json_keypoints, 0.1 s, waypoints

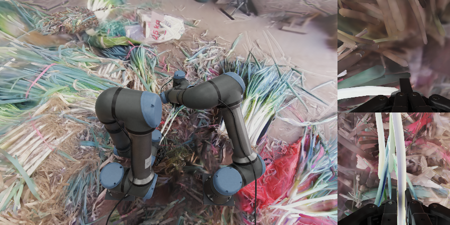R 606 -12 109, -18 9 -98, 46 89 0, 12. L 195 152 88, -8 21 -97, -89 43 17, 1. Camera -196 -19 1244, 55 4 -83, 5 -100 -1
{"right": {"points": [627.1, -23.2, 226.5, 598.2, -26.6, 108.9, 612.9, 1.8, 108.9]}, "left": {"points": [205.3, 126.7, 205.4, 186.1, 156.0, 90.2, 204.3, 147.2, 86.8]}}

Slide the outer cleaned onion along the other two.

{"right": {"points": [624.9, -23.3, 227.3, 599.3, -21.1, 109.7, 608.8, -3.0, 109.7]}, "left": {"points": [209.0, 124.7, 205.4, 190.2, 154.3, 90.2, 208.0, 145.7, 86.8]}}
